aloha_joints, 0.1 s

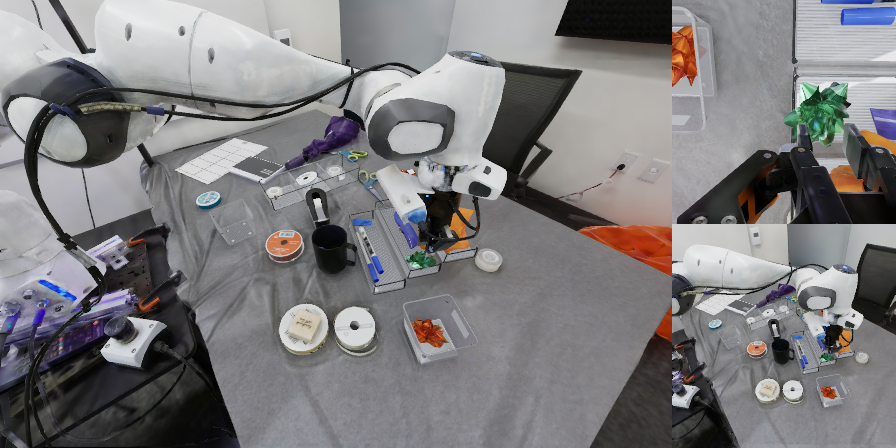R joints -32 69 -3 -40 3 109 -11, 665 -445 114, 0 1 -100, 42 91 0, 30. Camera 307 -658 536, 40 62 -67, 81 -58 -6
[-0.567, 1.205, -0.058, -0.699, 0.056, 1.905, -0.193, 0.34]

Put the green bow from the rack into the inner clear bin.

[-0.556, 1.158, -0.059, -0.831, 0.057, 1.999, -0.192, 0.34]
